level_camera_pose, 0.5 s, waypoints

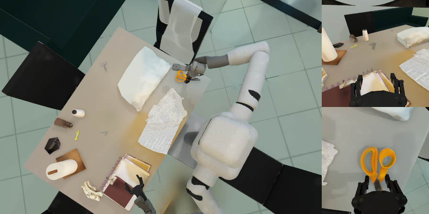R 186 1335 389, -13 99 4, 26 0 96, 43. L -170 1188 -278, -56 26 79, 82 3 57, 72. Camera 1356, 0 99 13, 100 0 0
R547834347487599504526500596043 L458797181444526579582503557072

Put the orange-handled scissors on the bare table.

R546835347486599505528499596002
